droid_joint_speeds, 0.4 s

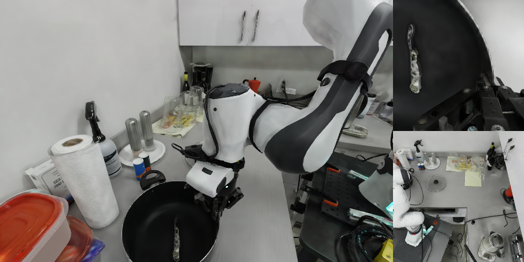R joints 28 27 16 -126 -17 151 -80, 381 394 89, 0 0 -100, -68 -74 0, 4. Camera 253 641 494, 55 -68 -48, -78 -63 1

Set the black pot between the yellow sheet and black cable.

[-0.11, -0.36, 0.09, -0.19, 0.15, -0.03, 0.02, 1.00]
